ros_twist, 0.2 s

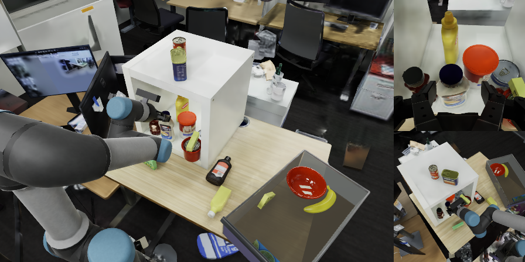R 527 172 237, 73 -3 -68, -3 -100 1, 60. Camera -135 -339 975, 62 32 -71, 46 -89 0

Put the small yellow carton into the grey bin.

twist: {linear: {x: -0.015, y: -0.159, z: -0.062}, angular: {x: -0.04, y: 0.17, z: 0.01}}
gripper: {position: 0.060}
